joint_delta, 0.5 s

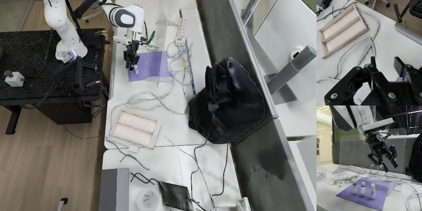R joints 11 8 -29 -140 -52 132 -12, 394 -263 187, -24 -61 -75, -62 69 -37, 42. Camera 522 -1002 1092, 3 46 -89, 100 -6 1

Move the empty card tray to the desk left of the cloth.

R270627477668909613251499
